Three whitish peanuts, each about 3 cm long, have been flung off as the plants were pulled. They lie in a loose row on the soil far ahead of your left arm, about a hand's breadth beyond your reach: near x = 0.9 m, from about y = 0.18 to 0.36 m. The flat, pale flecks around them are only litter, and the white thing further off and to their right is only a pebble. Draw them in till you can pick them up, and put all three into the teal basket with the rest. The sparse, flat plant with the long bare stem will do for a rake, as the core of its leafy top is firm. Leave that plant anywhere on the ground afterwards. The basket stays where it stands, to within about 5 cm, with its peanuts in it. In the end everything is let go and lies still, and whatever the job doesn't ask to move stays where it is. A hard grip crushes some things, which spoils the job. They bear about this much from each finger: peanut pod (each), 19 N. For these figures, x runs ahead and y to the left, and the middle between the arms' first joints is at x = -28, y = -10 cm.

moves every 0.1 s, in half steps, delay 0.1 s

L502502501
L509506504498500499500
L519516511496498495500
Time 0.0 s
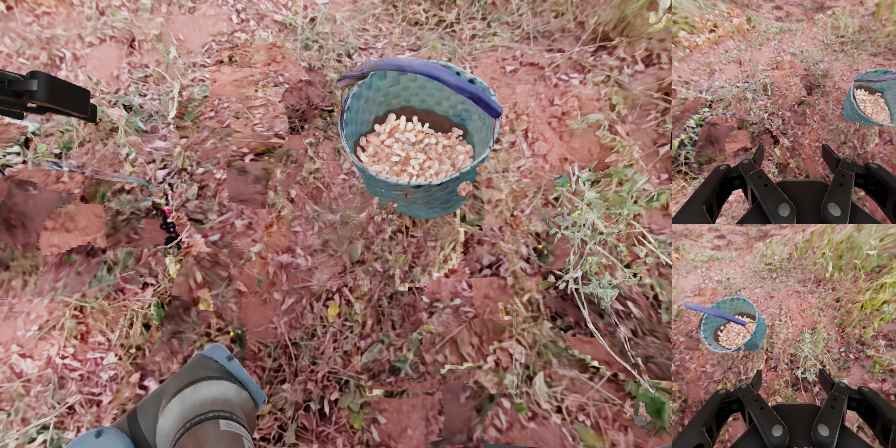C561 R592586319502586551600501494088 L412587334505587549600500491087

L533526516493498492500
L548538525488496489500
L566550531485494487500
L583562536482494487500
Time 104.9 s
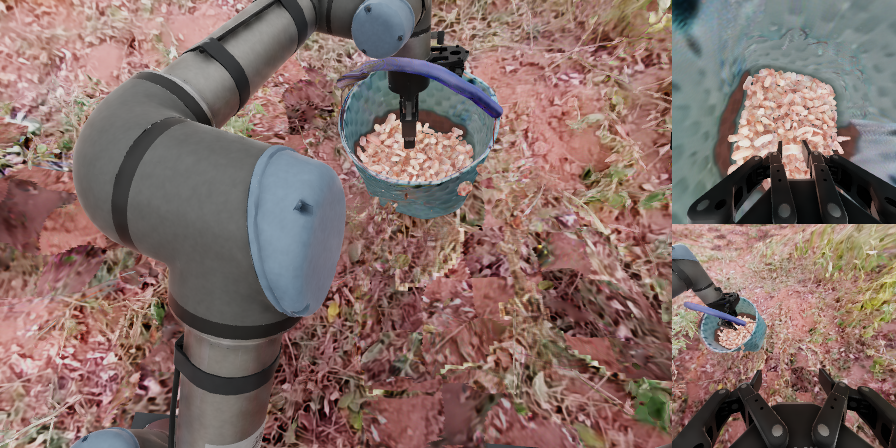C561 R592586319502586551600501494088 L528660381512596474488476404033

L500496500
hold
hold
hold
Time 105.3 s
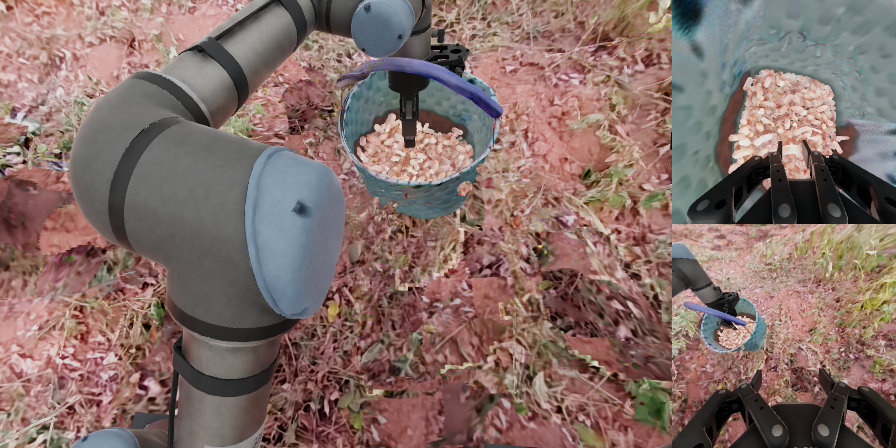C561 R592586319502586551600501494088 L528659381512596474487476404033

hold
L500502500499500502510
L500502500499500502510
L500502500499500502510
L499502502499500502510
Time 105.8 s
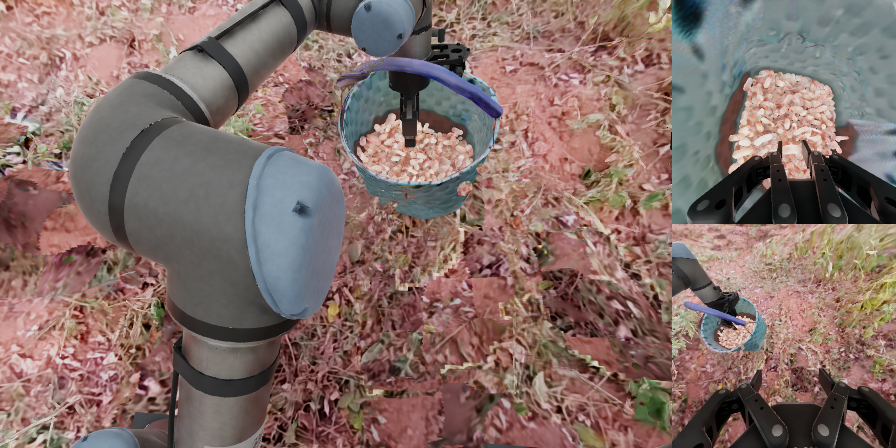C561 R592586319502586551600501494088 L528659381512596474487476404042

L499504502
hold
hold
hold
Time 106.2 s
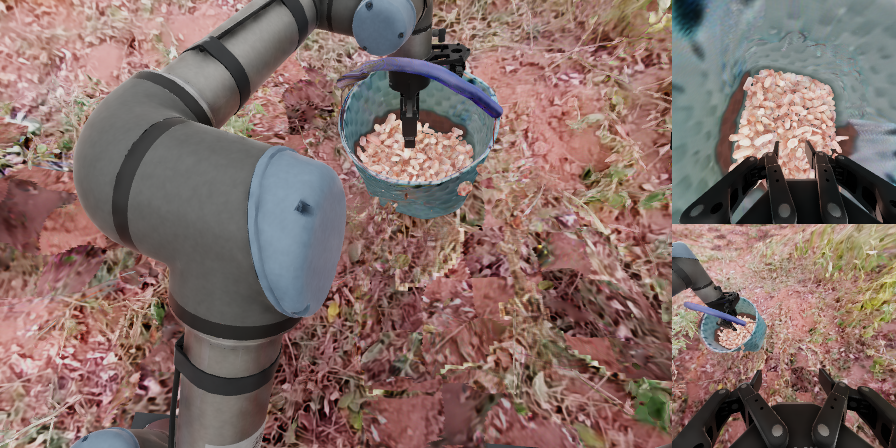C561 R592586319502586551600501494088 L528659382511596474488475404043

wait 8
L502484507501500498500
L505444524507500498500
L510384547512500494500
L510320567519498491500
L507262575525498489500
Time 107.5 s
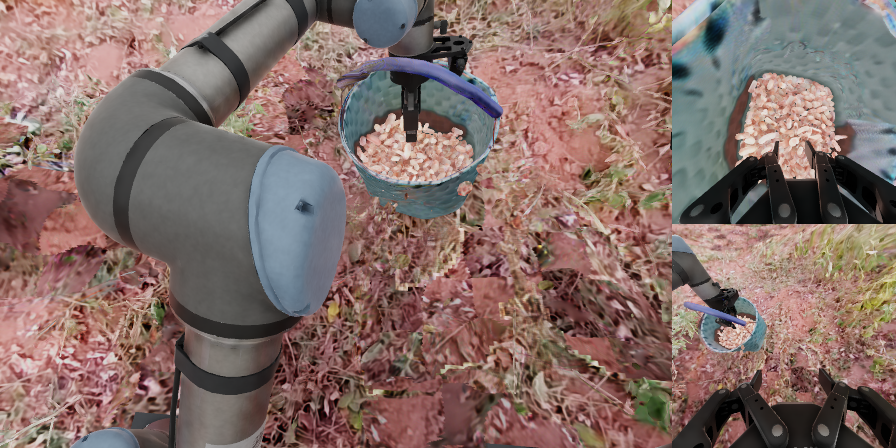C561 R592586319502586551600501494088 L529652385512596477487478403043

L505300558521498491500
L499280549524498491500
L493280537524498491500
L490284527523498492500
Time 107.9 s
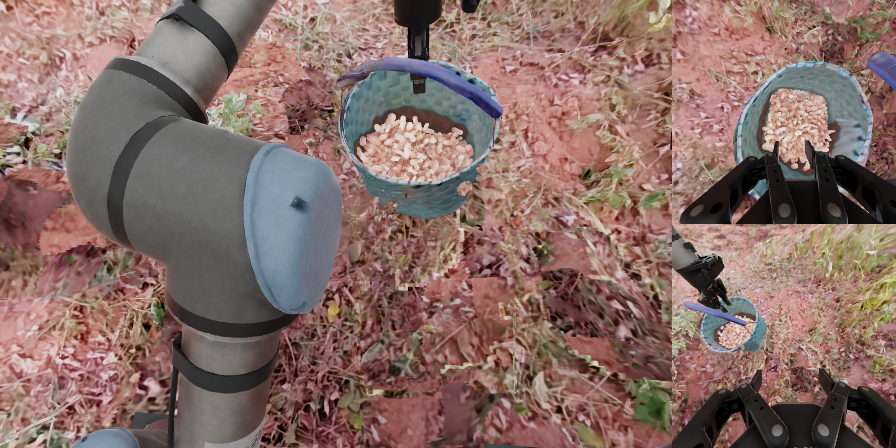C561 R592586319502586551600501494088 L530626393516598486487488401043

L490318517520500493500
L491372509514500495500
L493422502508500496500
L494456501
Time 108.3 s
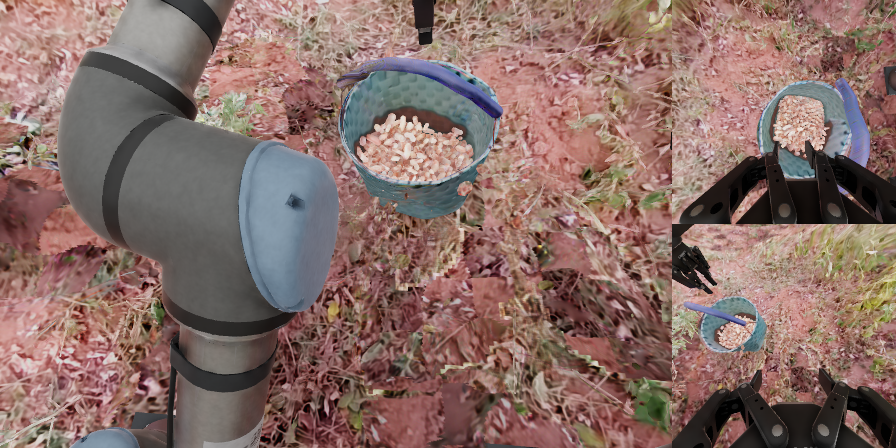C561 R592586319502586551600501494088 L529606395519598494487496401043

L496478499
L498486499
L498492499
L498494499
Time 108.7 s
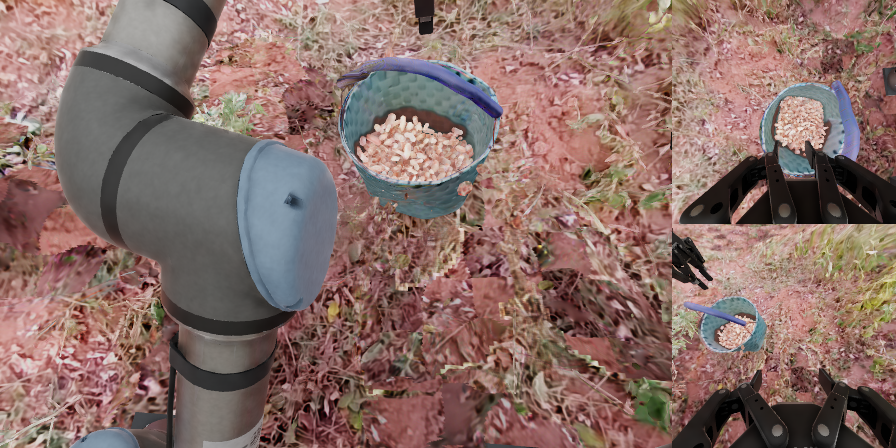C561 R592586319502586551600501494088 L529603395520598495488497401043

hold
hold
hold
hold
